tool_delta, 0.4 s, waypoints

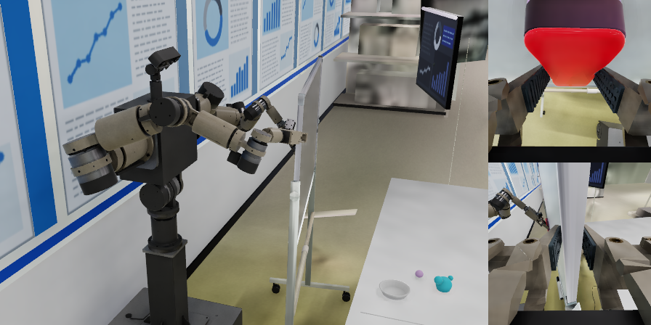R 184 530 1708, 44 27 86, 89 2 -46, 21. L 275 814 2297, 59 80 -12, -20 0 -98, 50. Camera 1036, 0 34 94, 100 0 0

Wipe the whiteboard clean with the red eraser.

R500500500500500500493 L501522498499500500496
